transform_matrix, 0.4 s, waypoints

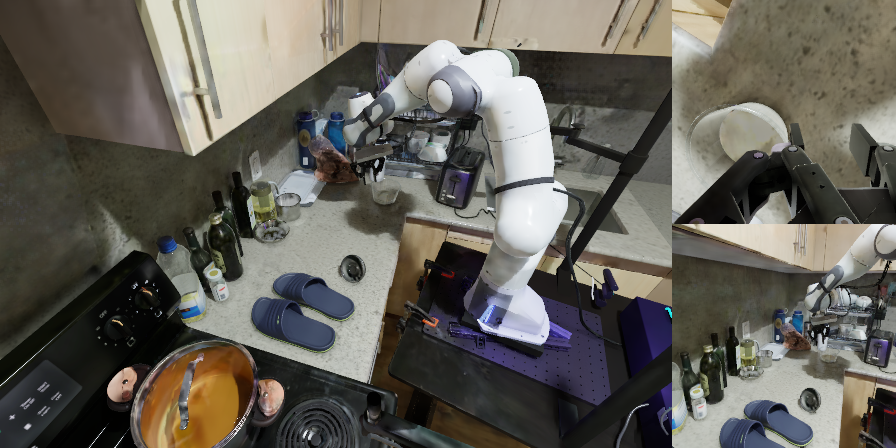R 528 -330 152, -14 -11 -98, 75 63 -18, 39. Camera 120 721 816, 37 -69 -62, -88 -47 0
matrix: -0.643 0.752 -0.144 0.528 0.766 0.633 -0.111 -0.330 0.008 -0.182 -0.983 0.152; gripper: 0.039

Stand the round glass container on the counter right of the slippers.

matrix: -0.716 0.685 -0.137 0.544 0.698 0.703 -0.137 -0.374 0.002 -0.194 -0.981 0.142; gripper: 0.040
